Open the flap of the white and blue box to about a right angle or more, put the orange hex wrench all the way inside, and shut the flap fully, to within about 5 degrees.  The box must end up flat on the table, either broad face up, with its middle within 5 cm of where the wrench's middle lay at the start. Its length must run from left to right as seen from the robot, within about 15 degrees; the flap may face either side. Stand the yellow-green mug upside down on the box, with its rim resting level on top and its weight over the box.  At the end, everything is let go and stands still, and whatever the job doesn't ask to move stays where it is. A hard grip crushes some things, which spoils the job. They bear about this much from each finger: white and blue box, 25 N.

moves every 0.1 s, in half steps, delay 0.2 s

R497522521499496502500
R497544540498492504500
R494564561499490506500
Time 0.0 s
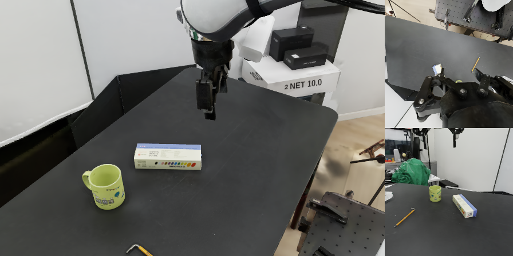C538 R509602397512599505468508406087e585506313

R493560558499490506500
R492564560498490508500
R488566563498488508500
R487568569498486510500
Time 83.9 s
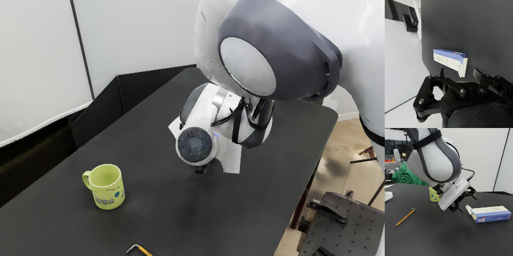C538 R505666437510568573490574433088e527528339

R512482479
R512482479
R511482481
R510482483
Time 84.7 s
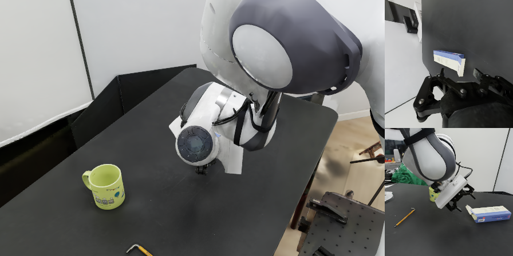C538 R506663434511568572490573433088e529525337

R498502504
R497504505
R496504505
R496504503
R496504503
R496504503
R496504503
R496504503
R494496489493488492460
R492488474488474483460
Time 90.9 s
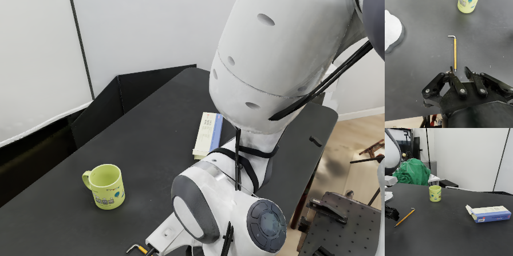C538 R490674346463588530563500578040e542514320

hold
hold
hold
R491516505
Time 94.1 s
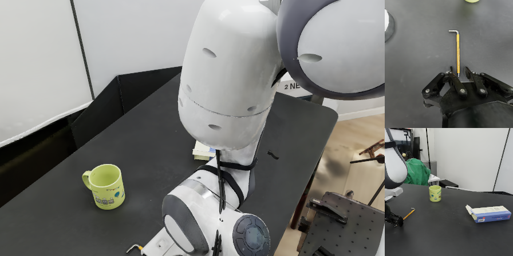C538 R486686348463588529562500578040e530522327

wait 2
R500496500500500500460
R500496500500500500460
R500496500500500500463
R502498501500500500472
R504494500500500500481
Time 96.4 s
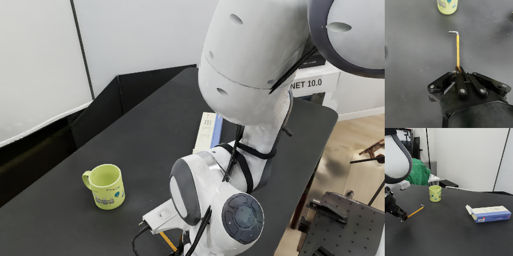C538 R489678359471588537580501561006e537518328

R520506576501548498494
R516508578501548498494
R514510579501548498494e481516518
R515512582501548498494e475520519
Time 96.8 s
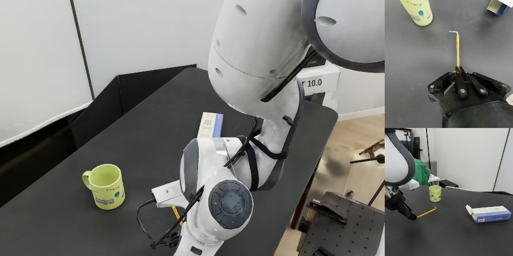C538 R494676370482588543593501538006e538517330

R516516585502548496494
R522520590502550496494
R522520590500548496494
R520522584501544494494
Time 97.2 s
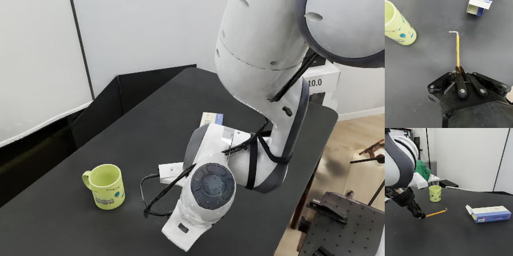C538 R497675382494589546600502510006e539518332

R516522569501534494494
R514526560503524495494
R511530552503514495494
R511534547503510495494
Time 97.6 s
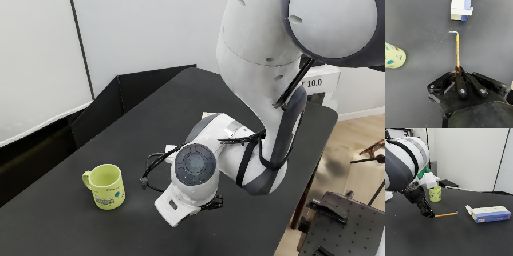C538 R499675390502589545600502491006e538519334

R509534542503508495494
R507532536503506495494
R504532533500506496494
R503530532500506496494
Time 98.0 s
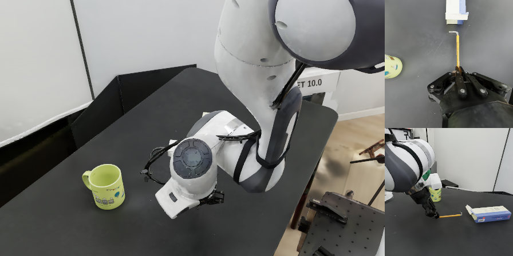C538 R500676395505589546599502486006e536520336

R503530532500506496494
R503530530
R502528523
R500526518
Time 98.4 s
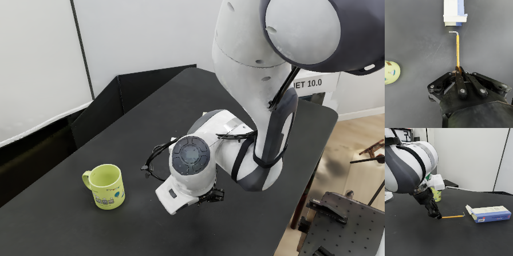C538 R501677398507589546598502483006e535521337

R500524513
R500522513
R499520511
R498516508
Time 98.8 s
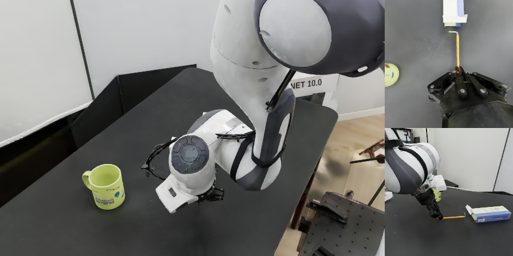C538 R501678400507589546598501482006e534523338

R498510504
hold
hold
R499494497
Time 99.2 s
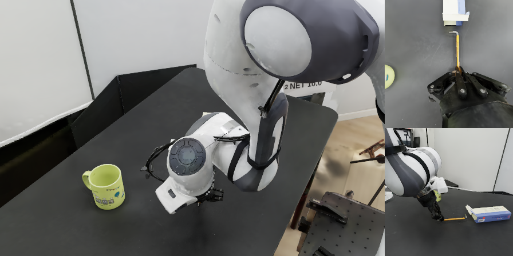C538 R501681401509589546598500482006e531525339

R500494496
R500494496
R502494496
R502494496
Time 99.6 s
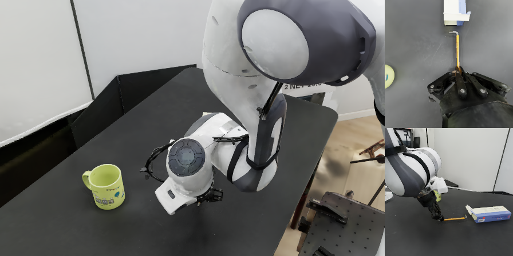C538 R501681401509588546598499483006e531525339

R504494497
R504494497
R504494497
R508496526
R513498552
R518502579
R516506598
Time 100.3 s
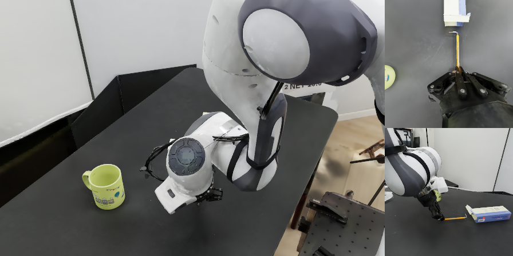C538 R501681402509588546598500482006e531525339

R513512590
R512520592
R510524593
R506526587
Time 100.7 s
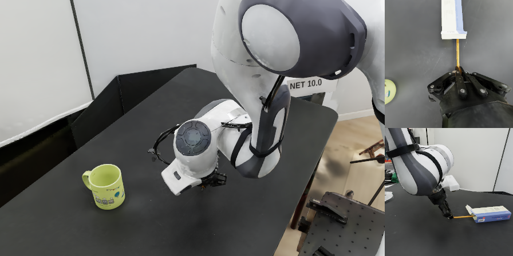C538 R505678414509588547598501480006e532526343

R506528582
R505530571
R502532561
R499530546
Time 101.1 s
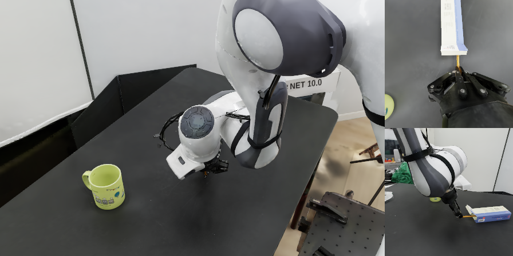C538 R507678427509588547598500480006e532529349

R496532536
R494534528
R493536525
R492534521
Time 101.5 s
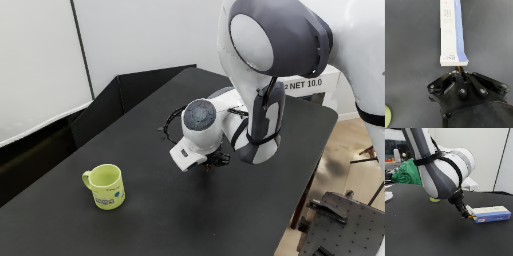C538 R508679432509588547598500480006e532531352

R493532514
R491528509
R492526507
R491524505
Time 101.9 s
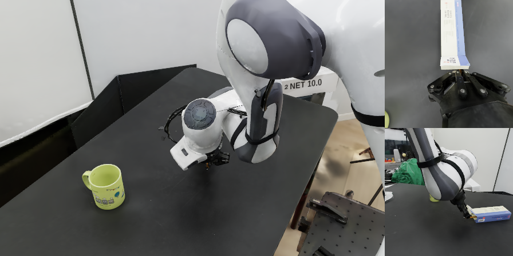C538 R508680434509588547598500480006e531533353

R493524506
R495522506
R497518505
R498510504
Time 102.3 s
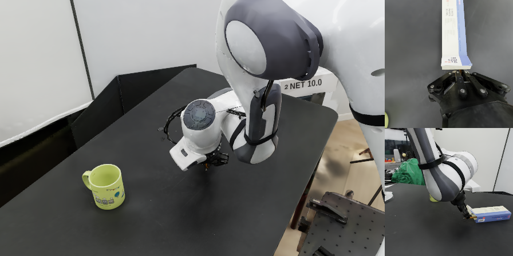C538 R508682435509588546598500482006e531534354

R497502501500500500514
R498498499500500500511
R499494497502500501510
R501494498
